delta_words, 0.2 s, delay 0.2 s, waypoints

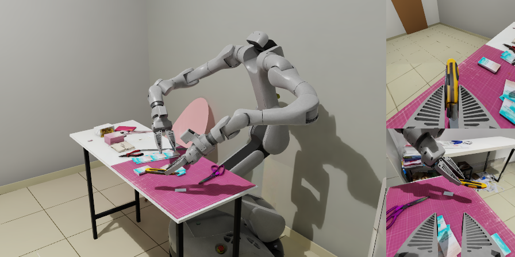R -125 717 1662, 23 64 -73, -95 1 -30, 58. L -109 740 1480, -76 65 8, 13 2 99, 28. Camera 841, 0 34 94, 100 0 0

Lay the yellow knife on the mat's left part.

R right 12 down 2 near 34 tipaway 1 cw 1 open 2 L right 52 down 24 near 30 tipaway 1 ccw 15 tipright 2 close 11
